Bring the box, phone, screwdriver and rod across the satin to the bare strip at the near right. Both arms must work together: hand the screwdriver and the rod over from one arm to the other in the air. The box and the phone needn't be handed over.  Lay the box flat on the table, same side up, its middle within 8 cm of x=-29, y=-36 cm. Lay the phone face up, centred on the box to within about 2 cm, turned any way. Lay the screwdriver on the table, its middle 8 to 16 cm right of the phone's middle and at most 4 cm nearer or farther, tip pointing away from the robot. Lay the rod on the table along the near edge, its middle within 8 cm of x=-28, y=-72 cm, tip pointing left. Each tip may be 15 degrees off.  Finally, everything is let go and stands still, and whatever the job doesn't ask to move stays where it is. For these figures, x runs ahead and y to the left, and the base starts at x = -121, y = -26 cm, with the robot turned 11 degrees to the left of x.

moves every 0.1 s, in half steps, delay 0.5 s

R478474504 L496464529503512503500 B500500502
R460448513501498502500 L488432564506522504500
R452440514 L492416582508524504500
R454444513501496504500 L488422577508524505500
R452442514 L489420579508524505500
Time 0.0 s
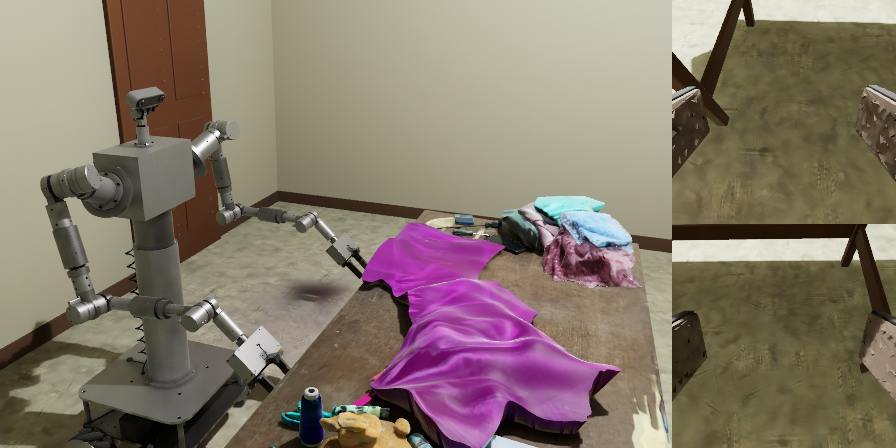C521 R467749584570566474463502407078e328710631 L527757789569568474466499406078e392711847 E500530

R454440513 L490418581508524504500
R454444515501498502500 L490420576508524504500
R452440514501496504500 L489420579508524505500
R452440514 L490418581508524505500
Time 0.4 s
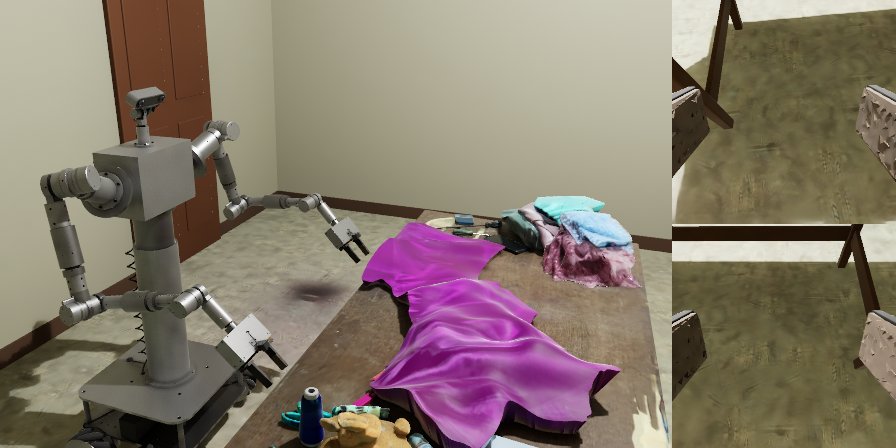C521 R459738586570567475464502407078e323711632 L526743799562571466450501413078e397706862 E500530

R454440513501498502500 L491416580508524505500
R452440514 L493416577508524505500
R454438513501496502500 L491416578508524504500
R454440513 L491416578508524504500
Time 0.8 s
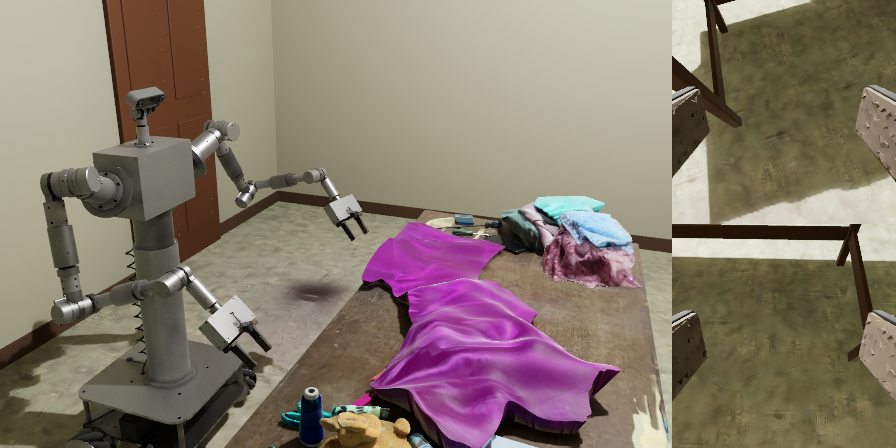C521 R449725588569569476466501406078e318711631 L523725814552575458434504425078e404695881 E500530

R454440513501498504500 L493416577508522505500
R452440514 L492414576508522505500
R453438511501496502500 L492414576508524504500
R454438513 L492416576506524504500
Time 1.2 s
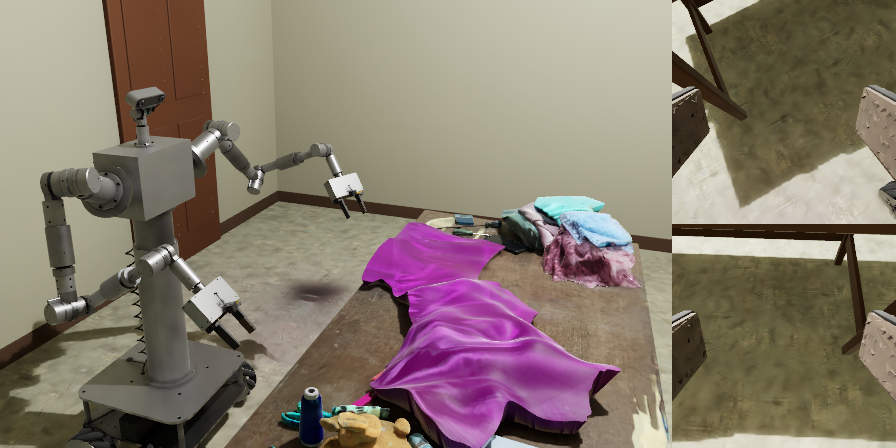C521 R438712590568570477468501405078e315710628 L520708830540579454420505440078e411681894 E500530

R454438513501498502500 L492414576507524506500
R454438513501498502500 L492414576508524505500
R456440512501496502500 L492416571508522504500
R456438512 L493414573508524504500
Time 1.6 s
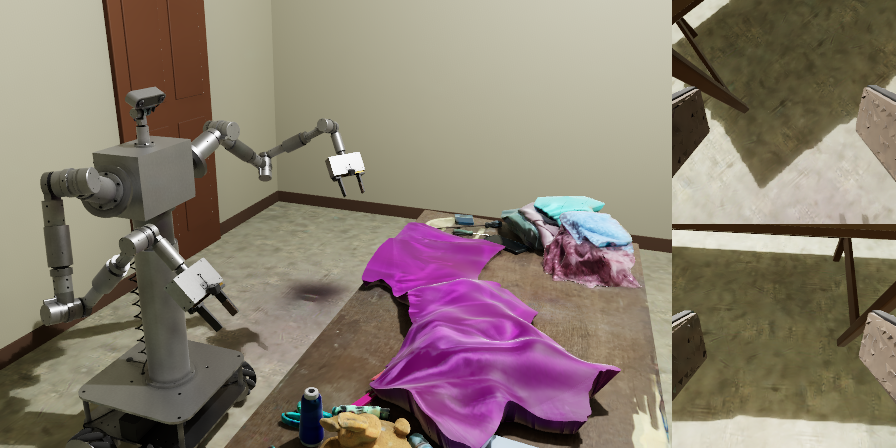C521 R427700592566572479469500405078e315709624 L517690845528583452410505457078e418667902 E500530

R456436512501496502500 L491412574508524505500
R454436513 L491412574507522506500
R456436512501498502500 L491412574506524504500
R478462508 L496450542505512502500
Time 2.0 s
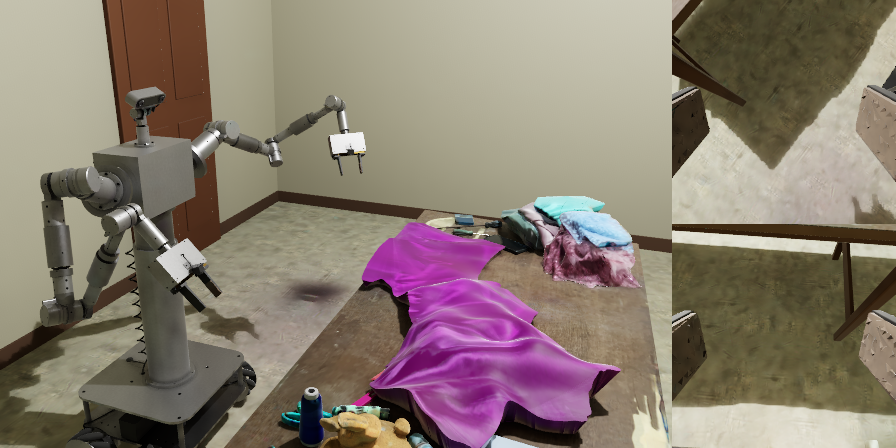C521 R416687595566573480471500404078e319707618 L515672861515587452403503475078e426652906 E500530

R497488503 L502484512
L501502504
L501504504
L501504504
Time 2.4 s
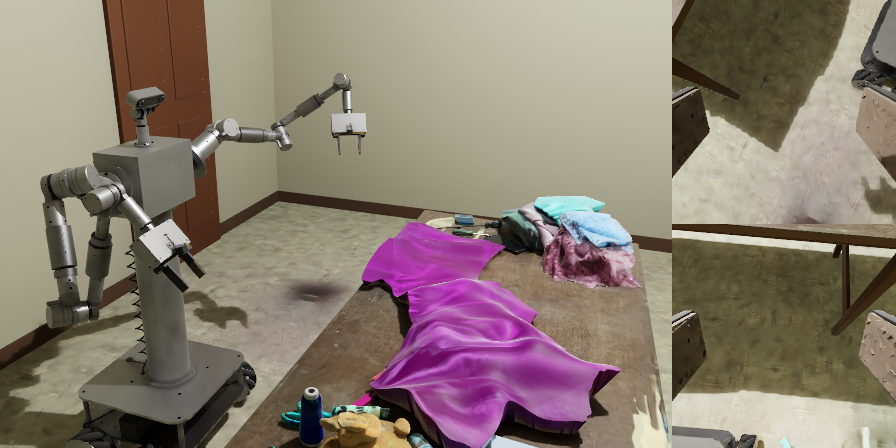C521 R406674597564574482473500404078e328703610 L513653876503589455400500495078e434635906 E500530

L501504504
L499502503
L499502503
hold
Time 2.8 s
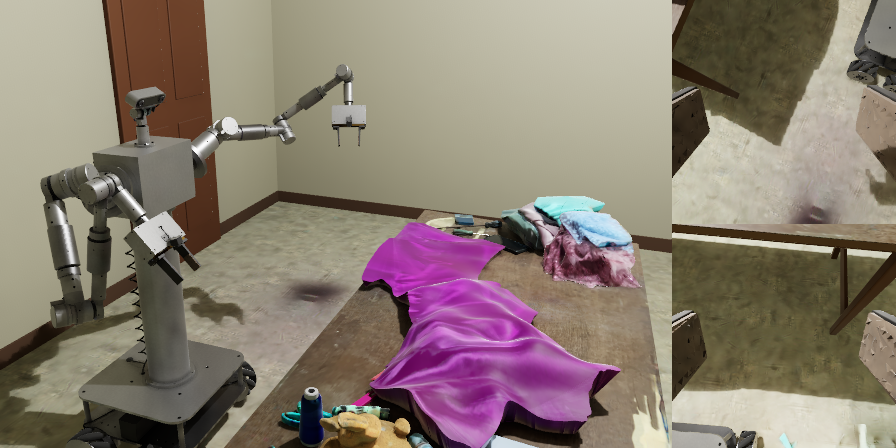C521 R404670597565574481473499404078e333701606 L512648879501590456400501499078e436629906 E500530

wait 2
B505501499
B510502497
B515503496
B518504495
B519505496
B519505495
B518505495
B518504495
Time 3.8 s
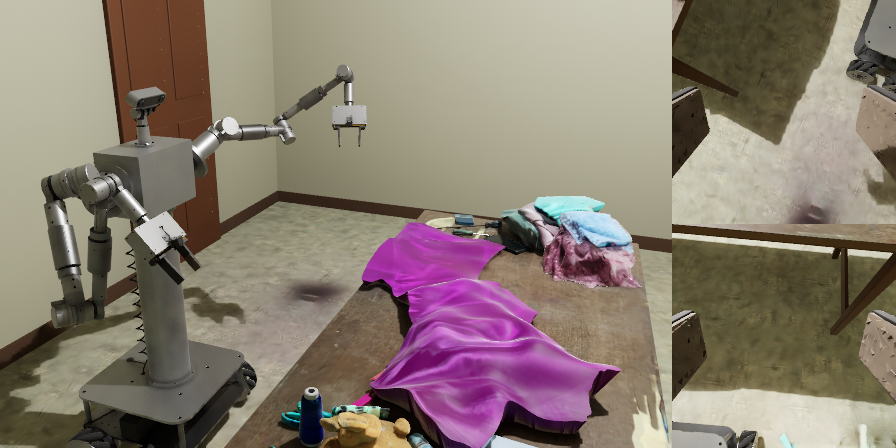C521 R405670597565574482473500404078e333701606 L513648879501590456400500498078e437629905 E500530

B518504495
B518504495
B519504495
B519505494
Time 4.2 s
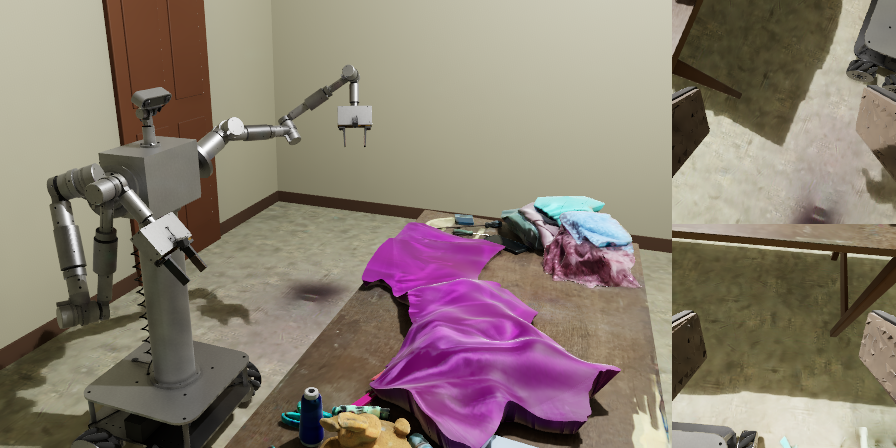C521 R409670596565574481472500404078e337701605 L519648877501590456400500499078e443629904 E500530

B519505494
B519505495
B518505495
B518504495
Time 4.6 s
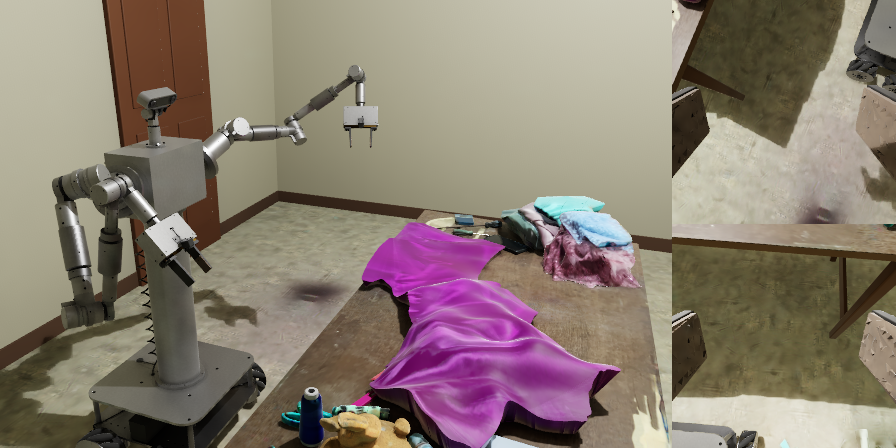C521 R413670594564574480471500404078e341701604 L526648874500590456400500500078e450629902 E500530

B518504495
B518504494
B519504494
B519505495
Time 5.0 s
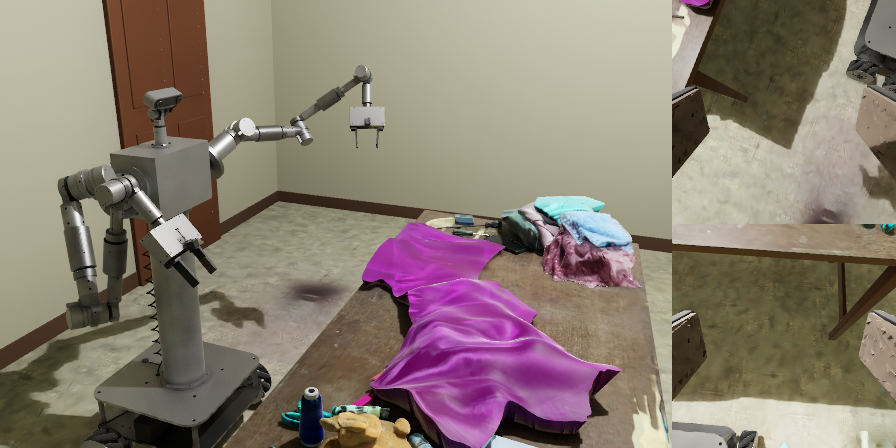C521 R416670592564574480470500405078e345701603 L532648871500590456400500501078e457629900 E500530

B519505495
B519505495
B518505495
B518504494
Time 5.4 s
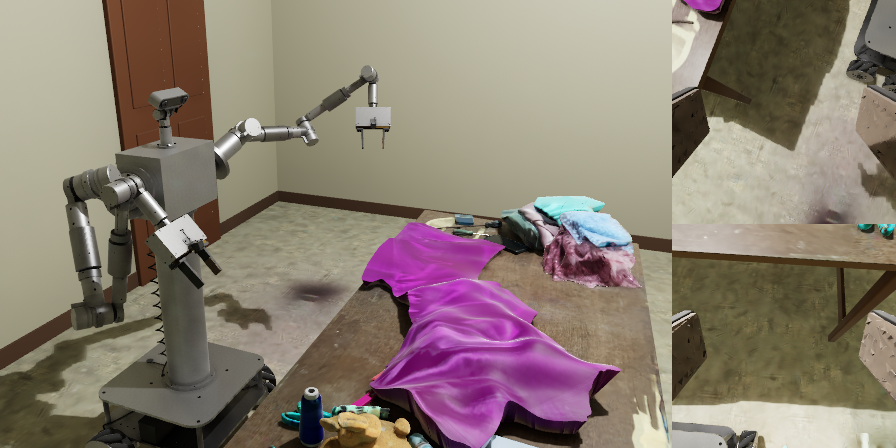C521 R419670591564574479469500405078e348701602 L538648868499590456400500502078e463629898 E500530

B518504494
B518504495
B519504495
B519505495
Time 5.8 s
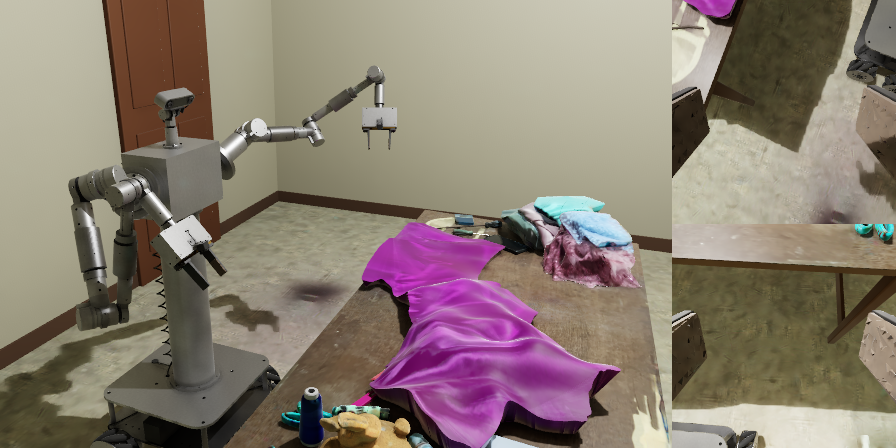C521 R423670589564574478468500405078e352701601 L545648865499590456400500503078e470629895 E500530

B519505495
B518505494
B518505494
B518504495
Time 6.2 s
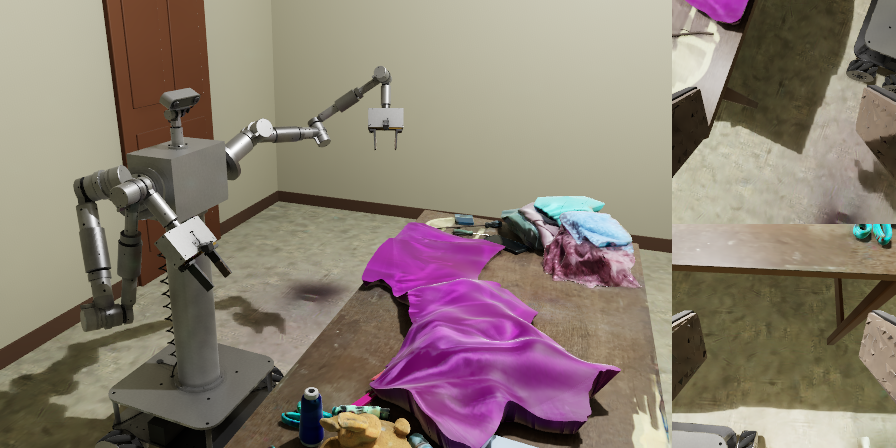C521 R426670587564574478467500405078e355701600 L551648862498590456400500504078e477629893 E500530

B518504495
B519504495
B519505495
B519505495
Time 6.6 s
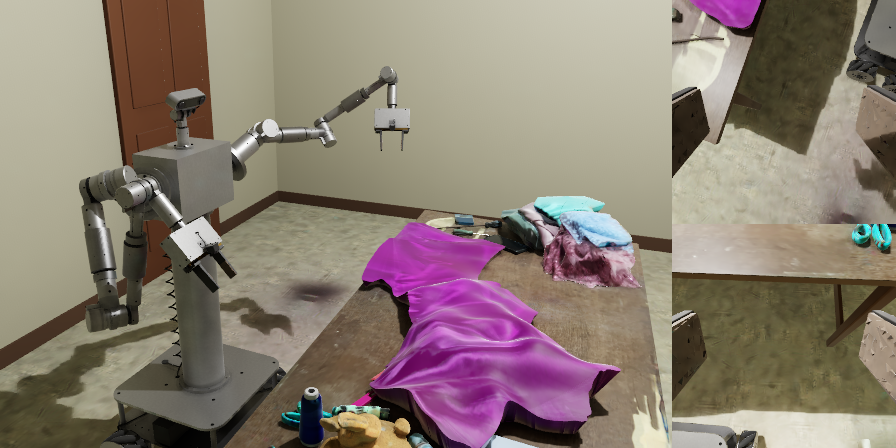C521 R430670585563574477466500406078e359701599 L557648859498590456400500505078e483629891 E500530

B518505494
B518504494
B518504495
B518504495
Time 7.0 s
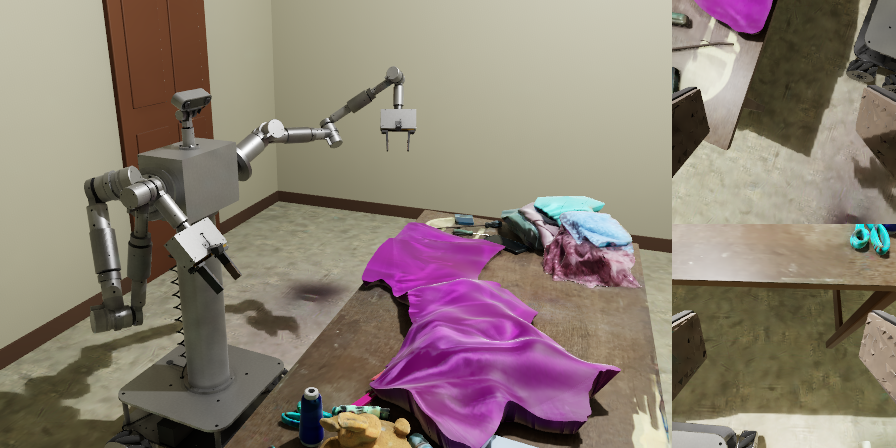C521 R433670583563574476465500406078e362701598 L564648856497590456400500506078e490629888 E500530

B519505495
B519505495
B519505495
B518505494
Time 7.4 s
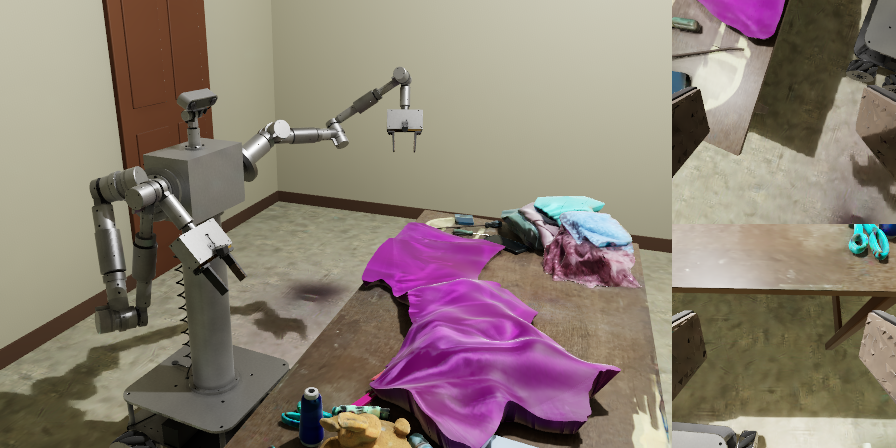C521 R437670582563574476464500407078e366701597 L570648853497590456400500507078e497629886 E500530

B518504494
B518504495
B518504495
B519505494
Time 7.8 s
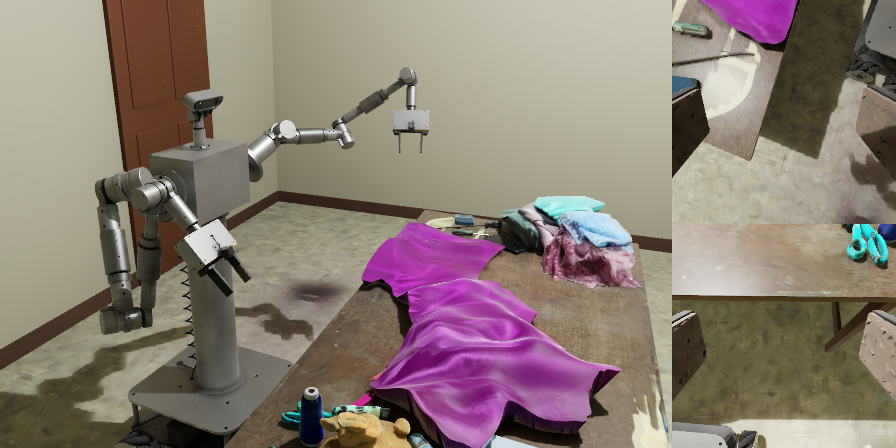C521 R440670580563574475463500407078e370701596 L576648849497590456400500508078e503629883 E500530

B519505495
B519505495
B518505494
B518504495
